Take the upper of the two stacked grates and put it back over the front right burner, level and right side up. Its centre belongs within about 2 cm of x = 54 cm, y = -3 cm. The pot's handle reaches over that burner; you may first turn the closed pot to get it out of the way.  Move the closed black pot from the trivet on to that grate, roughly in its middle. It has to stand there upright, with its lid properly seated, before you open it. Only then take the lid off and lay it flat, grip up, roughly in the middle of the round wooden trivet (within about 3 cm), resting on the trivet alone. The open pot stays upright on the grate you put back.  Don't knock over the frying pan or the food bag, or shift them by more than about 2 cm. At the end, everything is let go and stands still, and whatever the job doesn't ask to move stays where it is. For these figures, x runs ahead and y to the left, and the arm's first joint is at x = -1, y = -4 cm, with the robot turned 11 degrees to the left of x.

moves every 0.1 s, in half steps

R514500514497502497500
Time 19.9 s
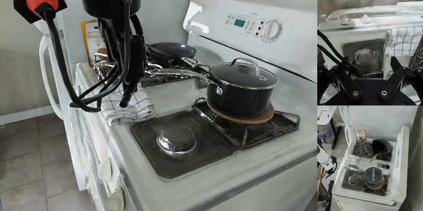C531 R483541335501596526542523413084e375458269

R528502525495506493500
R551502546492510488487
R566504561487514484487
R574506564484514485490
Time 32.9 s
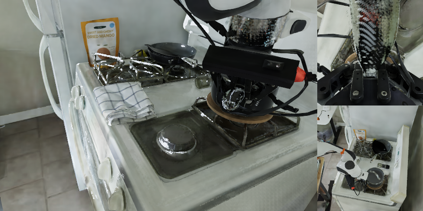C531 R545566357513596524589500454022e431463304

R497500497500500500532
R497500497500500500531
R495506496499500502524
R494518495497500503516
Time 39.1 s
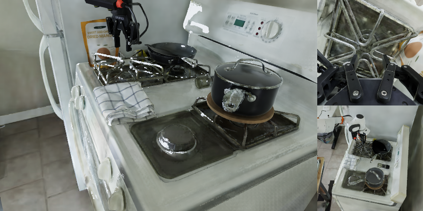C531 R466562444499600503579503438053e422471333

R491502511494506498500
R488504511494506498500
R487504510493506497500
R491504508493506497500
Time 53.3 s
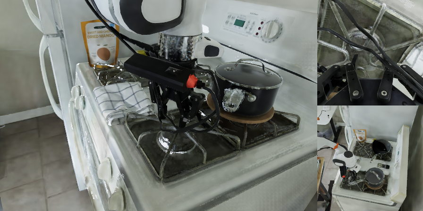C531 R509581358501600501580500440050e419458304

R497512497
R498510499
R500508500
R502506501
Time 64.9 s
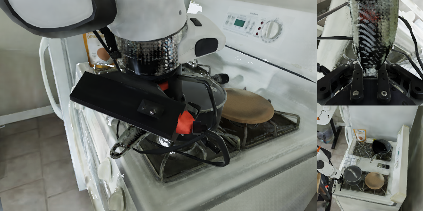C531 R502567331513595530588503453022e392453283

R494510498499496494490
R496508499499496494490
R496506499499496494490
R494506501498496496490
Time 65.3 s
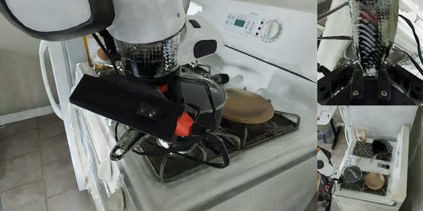C531 R503567331514595529588502453022e392453283

R494506501498496496490
R494506501498496496490
R494506501498496496490
R493506499
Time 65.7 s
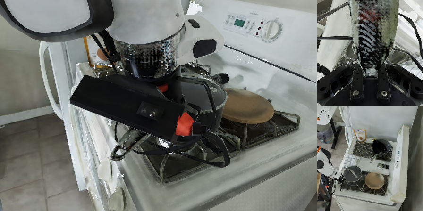C531 R503567331515594529588501453022e392453283

R491506498
R491506498
R491506498
R491506498
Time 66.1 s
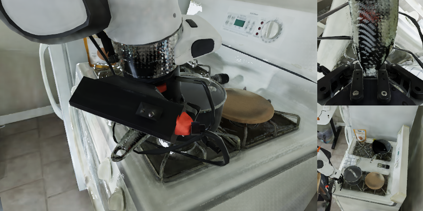C531 R503567331516594529589499454022e391453283

R491506498
R491506498
R493506497
R494506498
R494506498
R494506498
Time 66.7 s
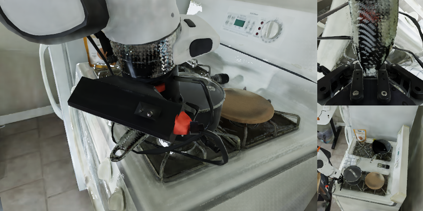C531 R503567331516594529589499454022e391453282

R494504498500500503534
R494504498500500503534
R494504498500500503534
R497506497500500503526
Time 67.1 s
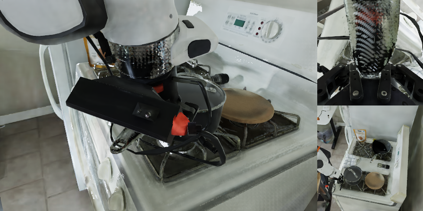C531 R502568331515594529589500454042e391453282

R501502498499500502518
R504500498500500500510
R506498499
R506498499
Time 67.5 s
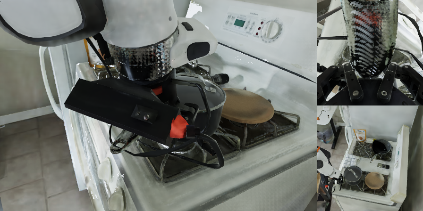C531 R501568330515594529589500454056e391453282

R506498499
R506498502
R506498502
R504498501
R504500501
hold
R499482494
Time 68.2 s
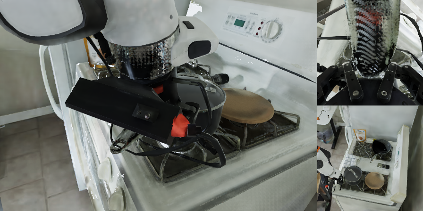C531 R502567331515594529589500454056e390453282

R496464489
R489424476
R482390462
R486386476497518503500
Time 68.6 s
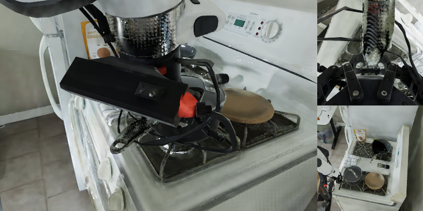C531 R502558328514594530590501456056e386454280

R492396494497532507500
R501424518494544511500
R509448533492550514500
R517464539489554514500
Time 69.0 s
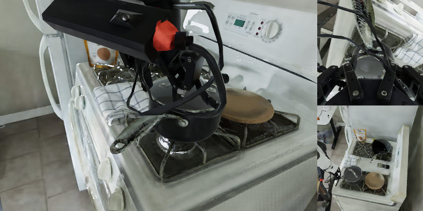C531 R501544331516595526579503439056e380455280

R523470539489556517500
R528476538489556517500
R531480538489556517500
R533492539489556517500
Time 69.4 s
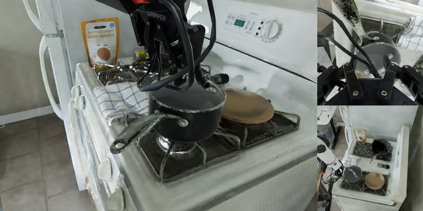C531 R504539337515597518560506421056e383454285

R533500542489556517500
R533506542489556517500
R533510542489556517500
R532510543490558515500
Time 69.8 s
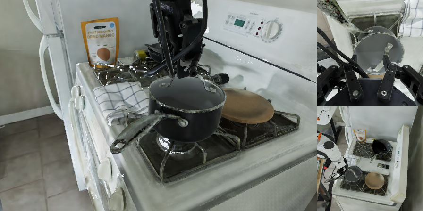C531 R507539343511599511537506407056e391453290

R532510543492558517500
R532510543492556517500
R530510539490550515500
R525510533493540512500
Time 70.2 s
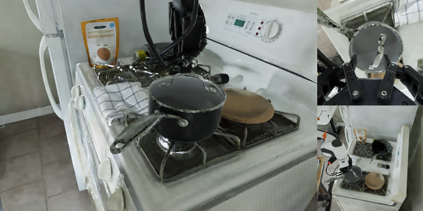C531 R510539349507600505512505401056e399453294

R523510529494534511500
R518508522495530509500
R515506520494528508500
R514506521494528508500
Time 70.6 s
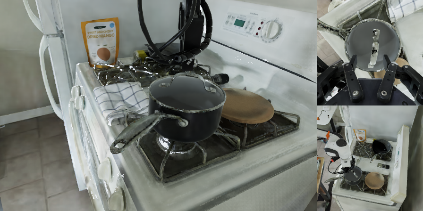C531 R512539352504600503499503400056e405454296

R510508516495522506500
R509508518495520506500
R510510516495520506500
R507508513495516506500
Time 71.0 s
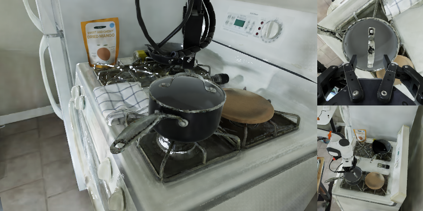C531 R514540354502600502490502401056e408454297

R505508509496512505500
R502508507496508505500
R502508504497506503500
R500508503496506502500
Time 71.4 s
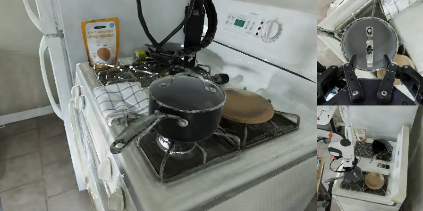C531 R514540355501600501488501401056e409455298

R500508503496506502500
R500506503
R500504503
hold
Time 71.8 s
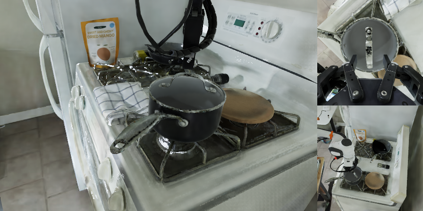C531 R514540355500600500486500401056e410455298

hold
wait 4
R498512499
R501524498
R503540497
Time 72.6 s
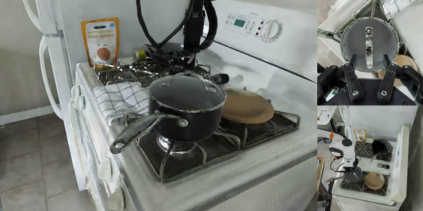C531 R514541355499600499485499401056e411455298

R503554497
R504554498
R504550498
R504534498
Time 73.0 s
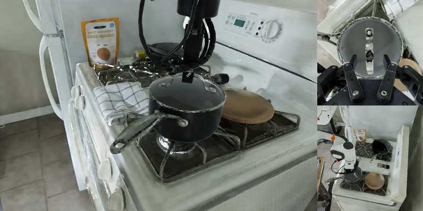C531 R514548355498600499486499401056e413456299

R503520500
R503510500504502495460
R501506498504502495460
R501506498504502495460
